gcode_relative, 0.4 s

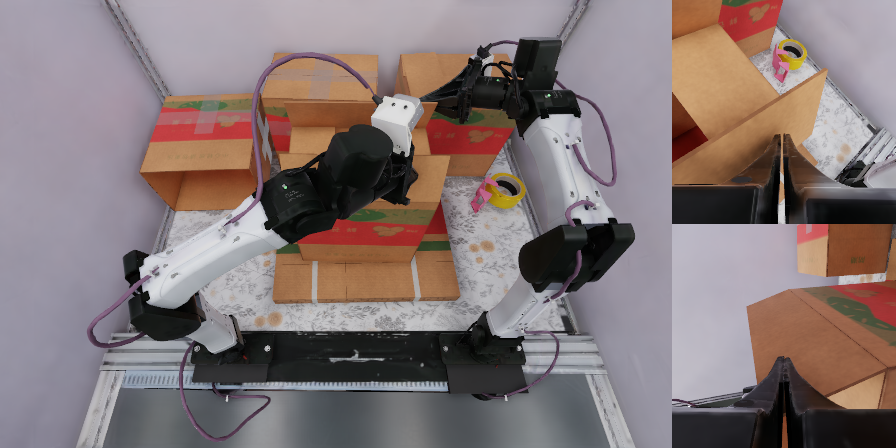R 419 -138 418, 44 87 -22, -3 -23 -97, 0. L 232 -91 419, 67 -68 -29, -64 -73 25, 0. Camera -113 29 855, 49 2 -87, 0 -100 -2

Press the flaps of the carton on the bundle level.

T1 G91 G1 X-39.1 Y0.2 Z-18.9 A-8.3 B-5.7 C2.5 S0.0
T2 G91 G1 X38.8 Y-1.6 Z-19.7 A3.8 B4.3 C1.1 S0.0
